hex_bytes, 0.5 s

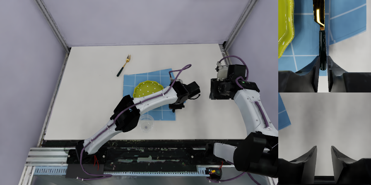R 363 730 391, 0 86 51, 100 0 0, 30. L 169 827 377, 3 92 38, 100 -2 -1, 14. Camera 860, -3 87 50, 100 3 0

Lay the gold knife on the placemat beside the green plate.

800800800800800800AA38027F280180B7F580EFFF
